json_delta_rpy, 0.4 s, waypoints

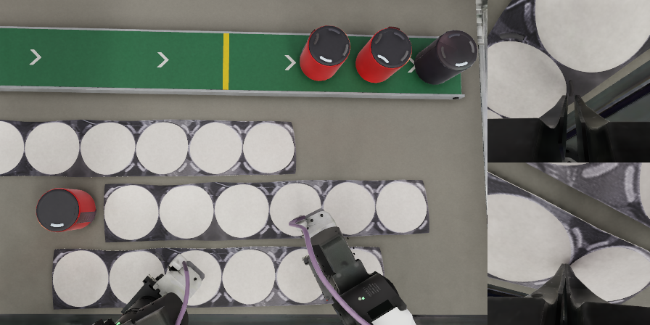R 166 -215 16, 14 5 -99, 45 -89 2, 0. L 114 127 31, 23 -21 -95, -66 -76 1, 9. Camera 303 -12 878, 10 -3 -99, 1 -100 3

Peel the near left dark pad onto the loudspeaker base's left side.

{"right": {"position": {"x": -1.0, "y": 2.6, "z": -8.1}, "rotation": {"roll": 0.7, "pitch": -0.1, "yaw": 0.2}}, "left": {"position": {"x": 4.7, "y": -3.4, "z": 2.5}, "rotation": {"roll": -0.5, "pitch": -1.5, "yaw": -0.3}, "grip": 0.09}}
